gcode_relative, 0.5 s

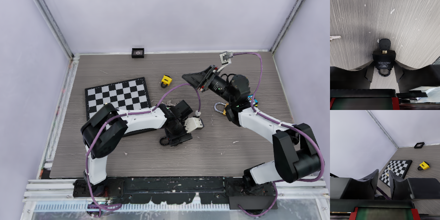R 353 -58 289, 62 77 14, 61 -37 -70, 33. L 213 -8 21, 7 -31 -95, -97 -25 1, 53. Camera -172 12 953, 49 2 -87, 0 -100 -3

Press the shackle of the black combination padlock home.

T1 G91 G1 X1.3 Y-5.8 Z-3.2 A-0.3 B-0.4 C-0.3 S33.0
T2 G91 G1 X-7.9 Y15.3 Z60.9 A-0.5 B0.0 C3.8 S12.0
